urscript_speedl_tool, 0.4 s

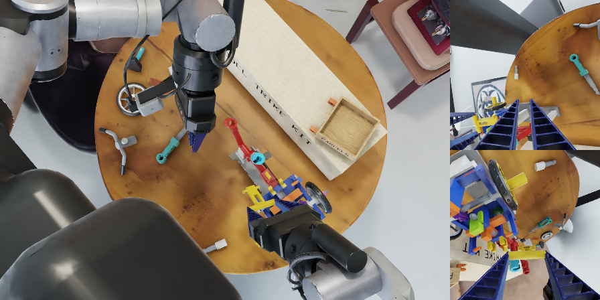R 72 1100 68, -37 85 38, -92 -26 -31, 53. L -62 1096 187, -14 76 -63, -28 58 76, 19. Camera 1312, 0 99 16, 100 0 0

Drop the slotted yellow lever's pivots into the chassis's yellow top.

speedl(in_tool([-0.006, -0.042, -0.026, 0.07, 0.03, -0.32]), a=5) # right
rq_move(222) # right
speedl(in_tool([0.051, 0.070, -0.042, 0.00, 0.00, 0.00]), a=5) # left
rq_move(210) # left
